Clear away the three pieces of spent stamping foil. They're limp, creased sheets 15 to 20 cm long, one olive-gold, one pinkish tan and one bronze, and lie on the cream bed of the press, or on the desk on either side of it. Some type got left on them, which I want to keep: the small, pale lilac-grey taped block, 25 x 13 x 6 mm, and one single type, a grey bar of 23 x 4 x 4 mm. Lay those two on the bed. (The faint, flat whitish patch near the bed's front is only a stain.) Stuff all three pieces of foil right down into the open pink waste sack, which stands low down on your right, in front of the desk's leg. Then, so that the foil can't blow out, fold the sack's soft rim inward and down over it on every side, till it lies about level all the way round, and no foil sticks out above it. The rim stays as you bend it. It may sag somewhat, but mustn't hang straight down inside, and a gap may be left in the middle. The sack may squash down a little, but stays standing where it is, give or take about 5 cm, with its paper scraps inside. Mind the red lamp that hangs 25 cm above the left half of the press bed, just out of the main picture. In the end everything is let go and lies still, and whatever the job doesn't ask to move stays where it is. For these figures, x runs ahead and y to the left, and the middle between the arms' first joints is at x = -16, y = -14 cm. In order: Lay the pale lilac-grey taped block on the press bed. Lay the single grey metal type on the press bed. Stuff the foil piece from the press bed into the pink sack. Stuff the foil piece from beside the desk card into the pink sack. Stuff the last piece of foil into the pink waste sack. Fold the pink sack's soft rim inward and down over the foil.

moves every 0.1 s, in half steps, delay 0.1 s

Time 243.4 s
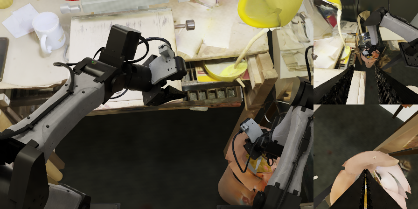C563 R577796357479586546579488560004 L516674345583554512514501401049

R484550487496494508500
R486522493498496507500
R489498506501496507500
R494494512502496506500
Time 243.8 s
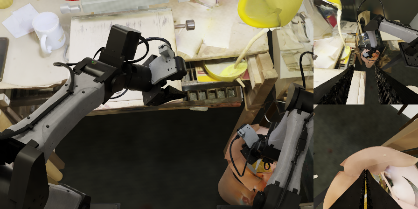C563 R576804355477587543578491562004 L516674345583554512514501401049

R496456511504500505500
R498418510504502505500
R513380494500516503511
R532356492498526501511
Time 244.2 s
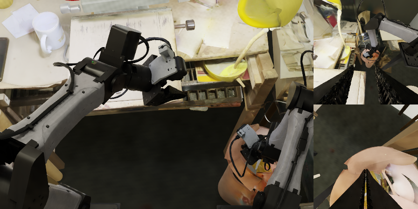C563 R575799352475587542578493562007 L516674345583554512514501401049

R552356475494540499520
R561370455489550499515
R562382434482554500523
R560388425479556499516
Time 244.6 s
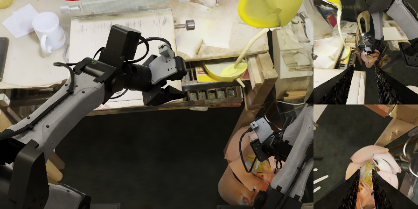C563 R581777348482588544588494548033 L516674345583554512514501401049

R562388424479556499523
R559388421477556501516
R550402423477550501518
R539416424477544503511
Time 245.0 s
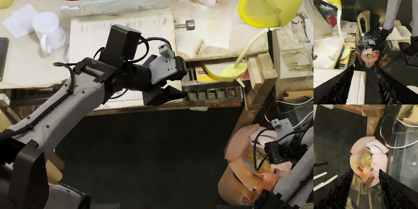C563 R591758338495591542597495523062 L516674345583554512514501401049

R515454439478530505506
R498482453482520507500
R488500466484510505500
R493500475490508503500
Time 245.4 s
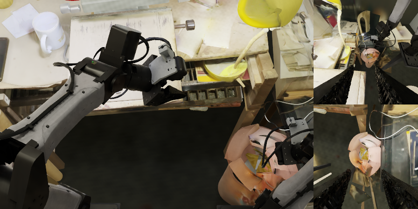C563 R595750333499593537599497511070 L516674345583554512514501401049

R499496486493508501500
R501496489494506499500
R504494492496506498500
R505494496
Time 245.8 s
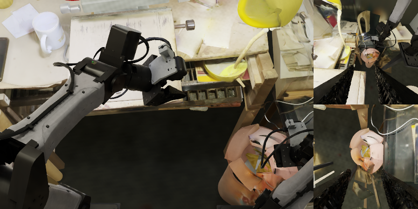C563 R594751331498594533600499509070 L516674345583554512514501401049

R503494500
hold
hold
hold
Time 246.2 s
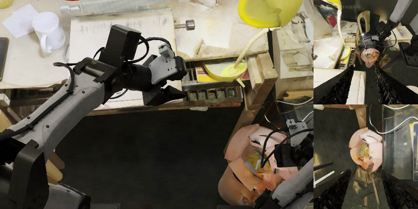C563 R594750330500594533600498507070 L516674345583554512514501401049

hold
R487526503500492500490
R475554505499486498490
R464580506497482497479
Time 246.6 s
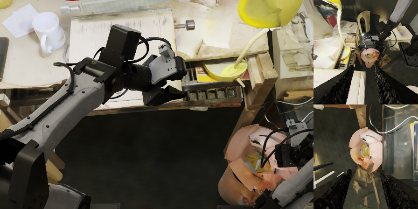C563 R594751330499595532600499507063 L516674345583554512514501401049

R460590512498478494485
R475578520504480489492
R484574528510482487485
R485576533510482487485
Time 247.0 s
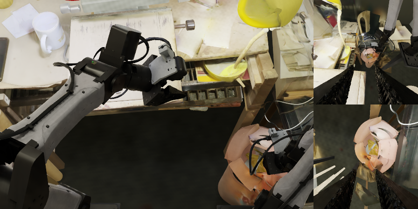C563 R585764327494596526598502518042 L516674345583554512514501401049

R487574534510482487492
R487574541511482486485
R487576541511482486485
R485574535511482488492
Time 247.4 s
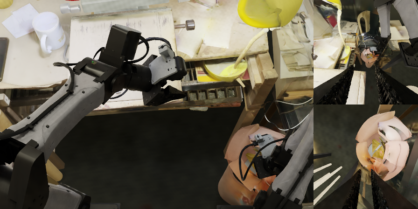C563 R580776328494597524596499528020 L516674345583554512514501401049

R483578530510484490490
R480582526508484491491
R483572524506486492500
R492570519508490494500
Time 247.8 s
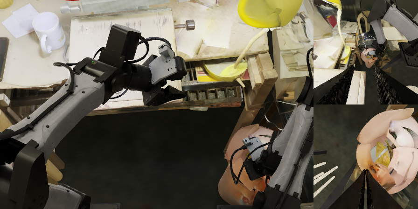C563 R576789330494597524593497537005 L516674345583554512514501401049

R503566516508496494500
R503554510506498495500
R502550506
R505546509506498498500
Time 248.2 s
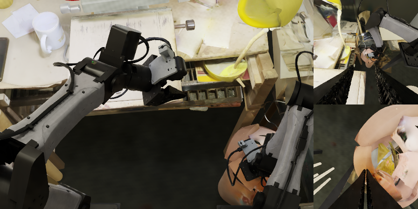C563 R575797332495597525592495539005 L516674345583554512514501401049

R505548509
R503540503
R502536499
R502534499
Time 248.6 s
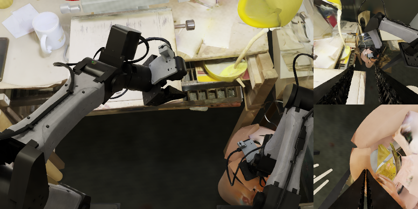C563 R576802334496597526592494538005 L516674345583554512514501401049

R502534499
R501534494
R500536490
R500538484
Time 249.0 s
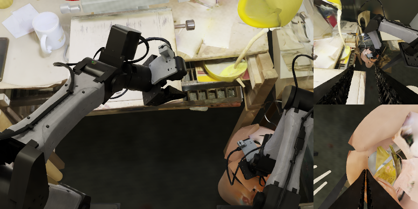C563 R577804336496596528592493539005 L516674345583554512514501401049

R499530483
R497524484
R496520483
R495518484
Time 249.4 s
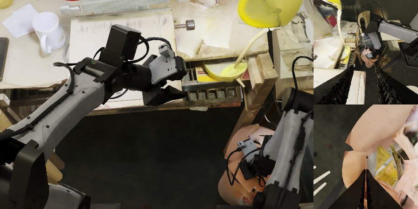C563 R577807336496596528592493538005 L516674345583554512514501401049

R495518484
R495518484
R497516487
R501508494
R503502503
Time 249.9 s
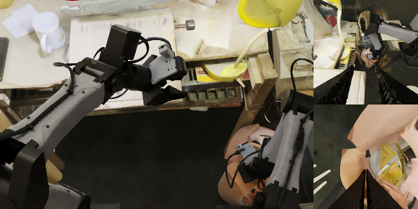C563 R576809333495596526592494539005 L516674345583554512514501401049

R502498506
R502498506
R501500504
hold
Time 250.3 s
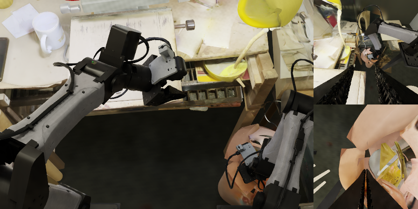C563 R577809334496596527592493540005 L516674345583554512514501401049

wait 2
R504490505
R508480506
R503452503
R497424500499502498500
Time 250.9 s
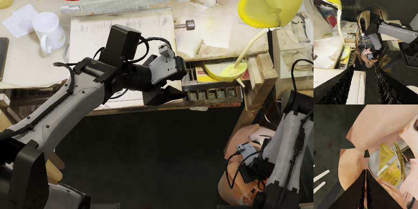C563 R577809333496596527592493540005 L516674345583554512514501401049

R474422490496502493500
R455438485497504487500
R441458478497506484500
R438474468498512481500
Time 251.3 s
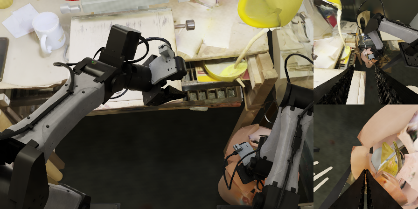C563 R571800329497597524590492542005 L516674345583554512514501401049

R446484472499518477500
R447494473501520479500
R456518461498522481500
R466540455496526483500
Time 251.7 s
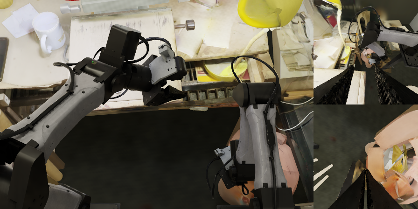C563 R559799325505597522588485545005 L516674345583554512514501401049

R481542464497524484500
R493554485501522489500
R506564495501520492500
R529552504499516493500
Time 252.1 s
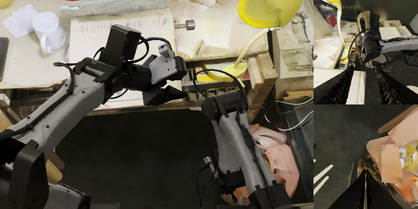C563 R553807321511597521589481541005 L516674345583554512514501401049

R546530509498512494500
R559508519498508494500
R559504524496500495500
R536502512493494495500
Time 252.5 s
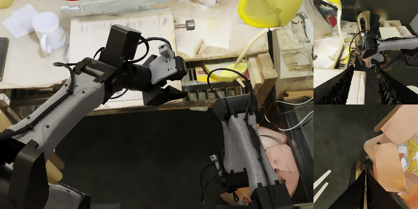C563 R560813325514596523592479532005 L516674345583554512514501401049

R513500503493492498500
R503498497492492496500
R503498497493496495500
R486474489495496497500
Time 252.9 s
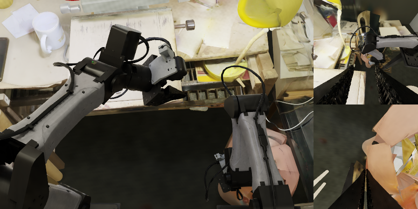C563 R562813326514596523592479534005 L516674345583554512514501401049

R469450478496494498500
R475416485504486505500
R488392502516480510500
R503406552527478517500
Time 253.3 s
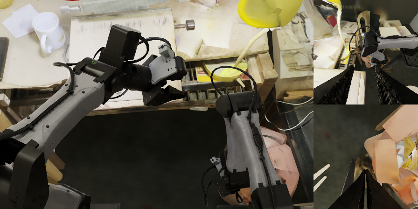C563 R559808320513597519589480541005 L516674345583554512514501401049

R503426596535470521500
R494452600534470519500
R493462602531466516500
R492470597527464517500
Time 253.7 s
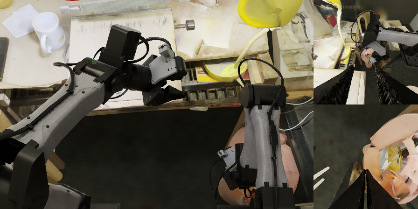C563 R562797327504595530587482546005 L516674345583554512514501401049

R494474600525466518500
R501472605525468518500
R497476598521466519500
R492478582517466517500
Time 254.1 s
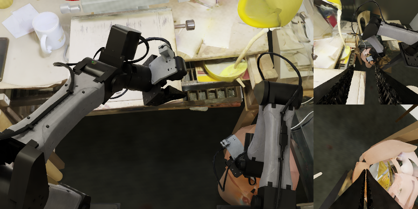C563 R564795342494590542581480555005 L516674345583554512514501401049

R492478582516466520500
R492476582518466522500
R492476576515468521500
R491494572515470519500
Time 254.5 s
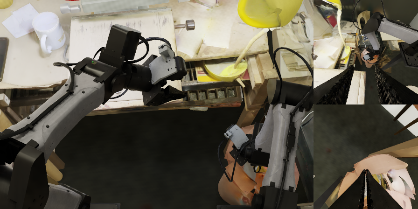C563 R566795353482586548575480563005 L516674345583554512514501401049

R488512564512472518500
R483540542508480516500
R477564503499486514500
R471562467490492513500
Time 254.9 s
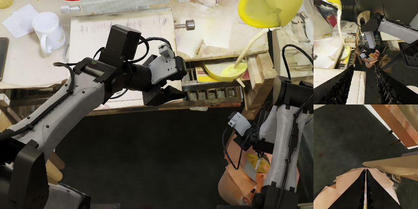C563 R569797368475580555568474568005 L516674345583554512514501401049

R486536455490494513500
R505510465496494511500
R515498475500496510500
R514496473499496508500
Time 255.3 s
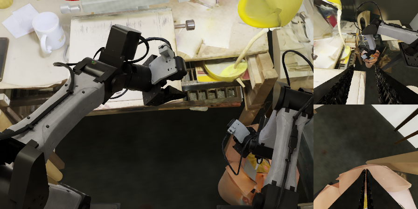C563 R569803362473581551568479570005 L516674345583554512514501401049

R501494473499494508500
R497492474498494510500
R497490477498494510500
R497488477498496510500
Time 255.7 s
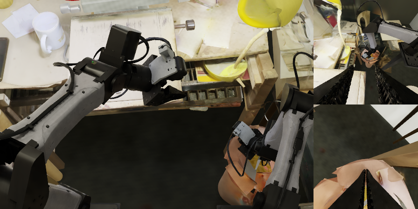C563 R573803361473581552568477570005 L516674345583554512514501401049

R498486478498496510500
R498484481499496508500
R494484489499496508500
R491482495500496510500
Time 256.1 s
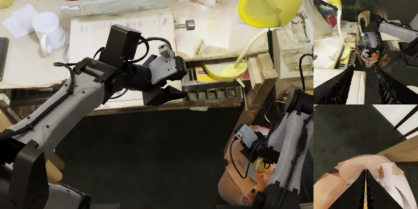C563 R575803358473581551568478570005 L516674345583554512514501401049

R487482500500496510500
R488482502500496510500
R490480503502496509500
R490480503502498509500
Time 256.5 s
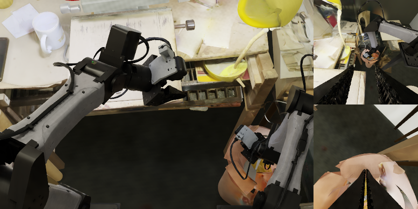C563 R575804357472582551567479571005 L516674345583554512514501401049

R492480506504498507500
R496484508
R501490507
R500496503
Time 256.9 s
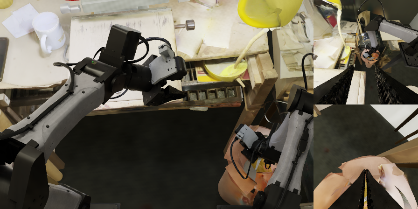C563 R574801358469580551567480572005 L516674345583554512514501401049

hold
hold
hold
R499472496
R498442494
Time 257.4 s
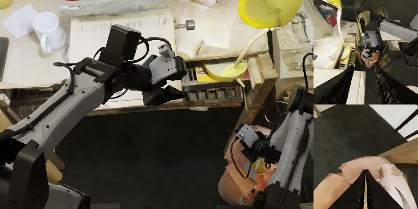C563 R574801357468580551567481572005 L516674345583554512514501401049

R490444475492510494500
R485462466487520487500
R479498442479532481500
R476516432477538475500
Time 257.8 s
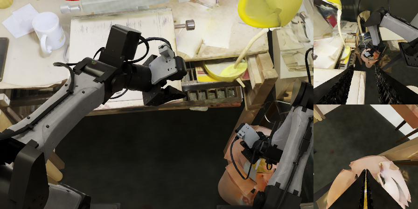C563 R572792353469582549569484570005 L516674345583554512514501401049

R497514461485534476500
R505516465488538473500
R505520455487542472500
R503520453488536476500
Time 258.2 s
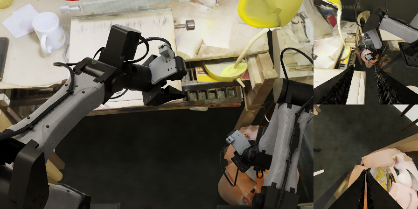C563 R565793343482590540577487563005 L516674345583554512514501401049

R494524435483538475500
R497524430481544474500
R504520445485538476500
R500524433484540474500
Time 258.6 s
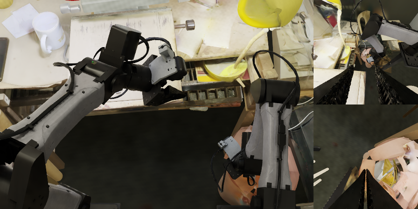C563 R560794335494594532582487555005 L516674345583554512514501401049

R501526429482546471500
R503548425483544473500
R505568424483538475500
R523590440486532480500
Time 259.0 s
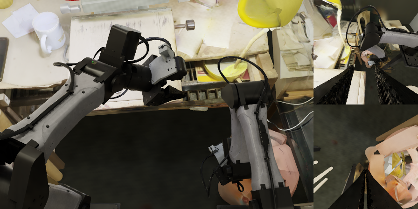C563 R554798328504597526587484546005 L516674345583554512514501401049

R529590463493526482500
R531570478497518484500
R542542489499512486500
R552524494497508487500
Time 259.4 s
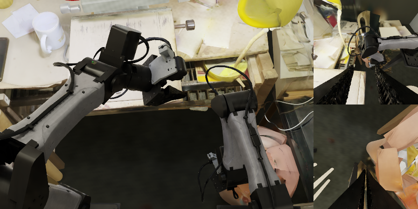C563 R555809325508597522591484538005 L516674345583554512514501401049

R556516499497506487500
R545516495497502487500
R533514493496496488500
R529514494496496488500
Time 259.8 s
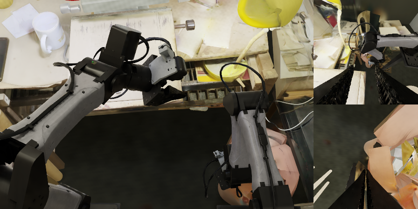C563 R560810327510597522592482534005 L516674345583554512514501401049

R532512495497498490500
R532510498497498490500
R528510500498498491500
R527510504498498491500
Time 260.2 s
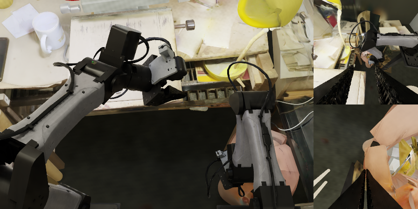C563 R563811327511597521592482535005 L516674345583554512514501401049

R528510506498500491500
R527508504498500488500
R524508501498500488500
R520506499498500488500
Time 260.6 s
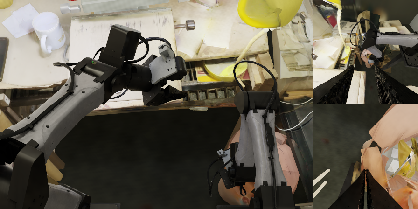C563 R564811328510597521592483536005 L516674345583554512514501401049

R520506499498502488500
R520506499498502488500
R520506499498502488500
R519506498497502490500
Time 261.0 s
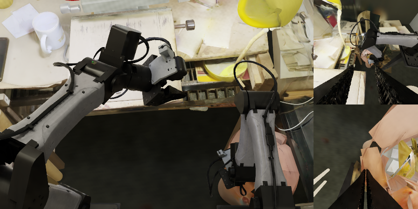C563 R564811328510597521591483537005 L516674345583554512514501401049

R519506498497502490500
R519506498498504488500
R517504496498504488500
R519504495498504488500
